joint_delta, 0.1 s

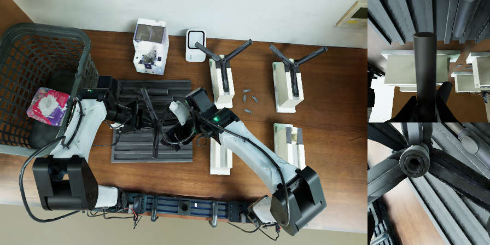R joints 38 95 70 -39 -33 0, 241 68 158, -7 66 -75, 71 -49 -50, 98. L joints 3 92 65 -66 46 -87, 269 145 155, 0 -72 -69, 100 2 -2, 15. Camera 51 20 897, 30 2 -95, 7 -100 1

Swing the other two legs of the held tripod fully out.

R487495522513493384501 L500501504497482505485
